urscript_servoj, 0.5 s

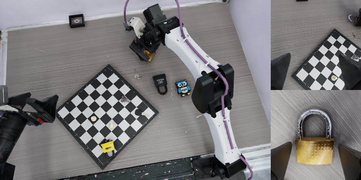R joints 17 147 132 -52 -15 -29, 527 -113 23, 29 36 -89, 76 -65 -1, 86. L joints 2 52 44 -12 20 -4, 317 257 246, 90 -30 -32, -26 -95 17, 87. Camera 152 0 755, 26 -4 -96, -16 -99 0
servoj([0.2982, 2.5615, 2.3006, -0.9045, -0.2555, -0.5115]) # right
rq_move(3) # right
servoj([0.0276, 0.9032, 0.7741, -0.2146, 0.3427, -0.0640]) # left
rq_move(0) # left

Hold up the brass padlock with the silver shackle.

servoj([0.2981, 2.5597, 2.2980, -0.9078, -0.2561, -0.5112]) # right
rq_move(0) # right
